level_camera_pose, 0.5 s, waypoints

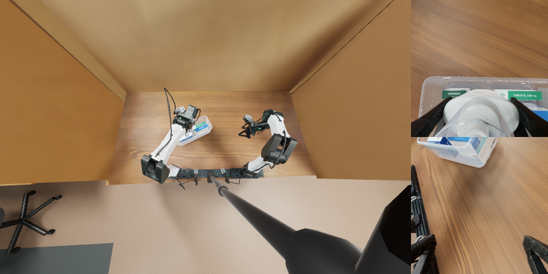R 267 771 306, -72 69 1, 45 46 76, 92. L -139 718 354, -27 83 49, 88 2 47, 61. Camera 922, 0 95 32, 100 0 0
R567693327428569501545546576092 L465679338473583549588502547061

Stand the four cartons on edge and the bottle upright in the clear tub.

R567693327428569501545546576093 L466698340475584547590502545051
